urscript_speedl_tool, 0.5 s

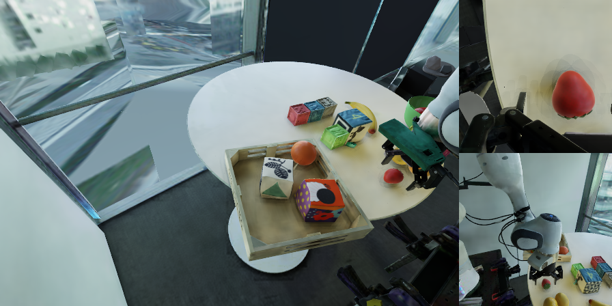R 467 490 380, 0 100 0, -27 0 96, 87. Camera 518, 0 72 69, 100 0 0

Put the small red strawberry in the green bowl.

speedl(in_tool([0.000, 0.001, -0.001, 0.00, 0.00, 0.00]), a=5)
rq_move(1)
